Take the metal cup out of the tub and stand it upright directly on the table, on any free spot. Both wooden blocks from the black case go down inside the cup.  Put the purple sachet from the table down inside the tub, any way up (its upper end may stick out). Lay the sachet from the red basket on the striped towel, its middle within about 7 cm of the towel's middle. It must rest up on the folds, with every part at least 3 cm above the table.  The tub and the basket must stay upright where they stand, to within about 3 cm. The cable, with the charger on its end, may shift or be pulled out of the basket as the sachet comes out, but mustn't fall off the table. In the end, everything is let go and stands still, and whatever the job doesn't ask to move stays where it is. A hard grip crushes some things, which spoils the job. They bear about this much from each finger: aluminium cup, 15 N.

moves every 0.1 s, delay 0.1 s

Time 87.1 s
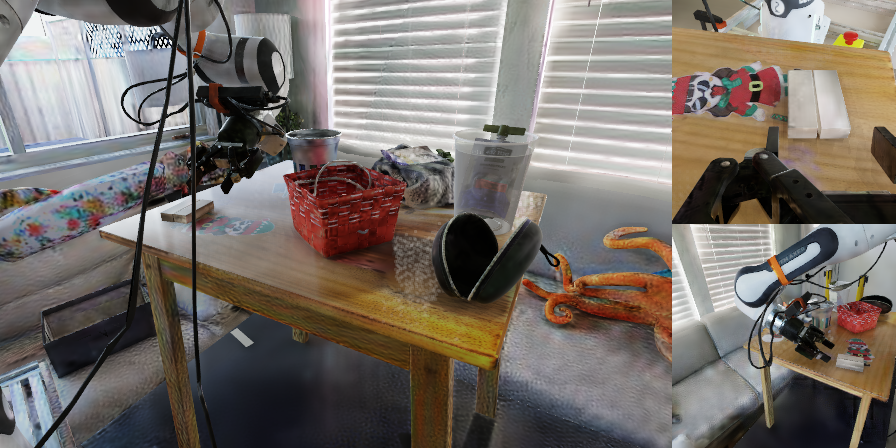C523 R440557419472548417405501532070e433477376

R496506485
R496506486
R497506487
R497507487
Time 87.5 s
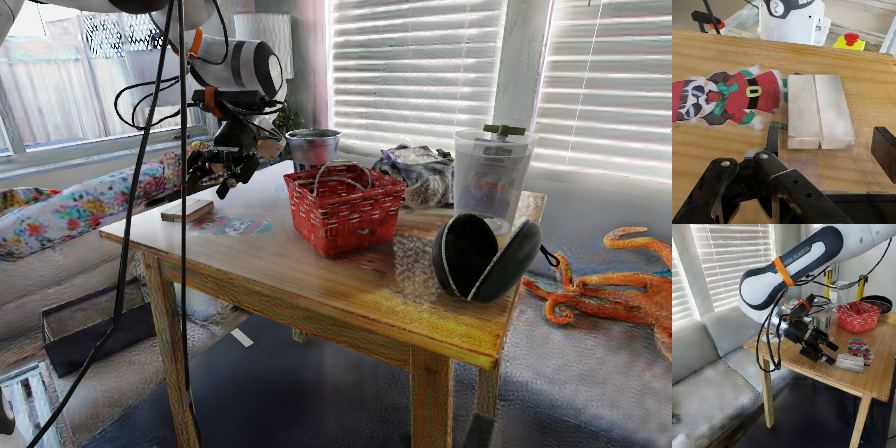C523 R439558416472548417405501532070e433474374

R497507487
R497506490
R498504493
R499503495
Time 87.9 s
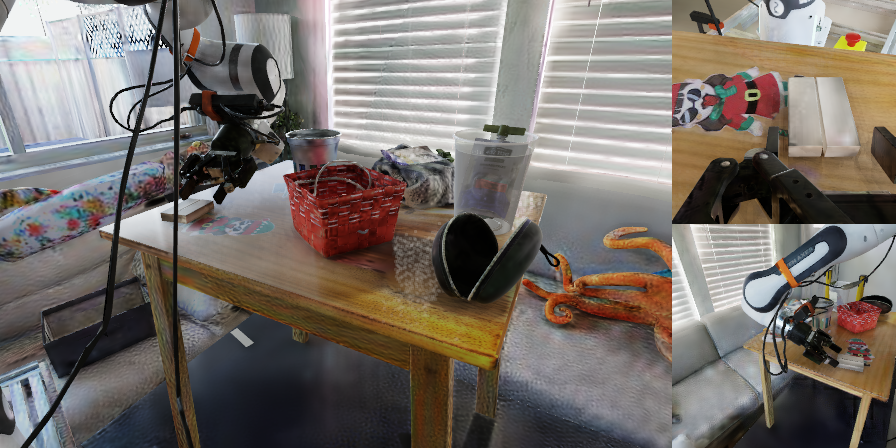C523 R438559414472548417405501532070e433472373

R500502496503501500500
R500502497503501500500
R500502497
R500502497
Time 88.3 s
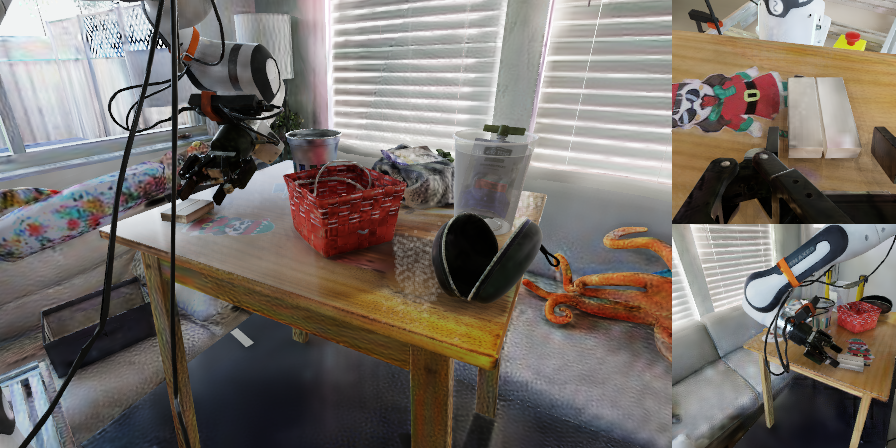C523 R438560414471549418406500533070e433471372

R499501497
R499500498
hold
hold
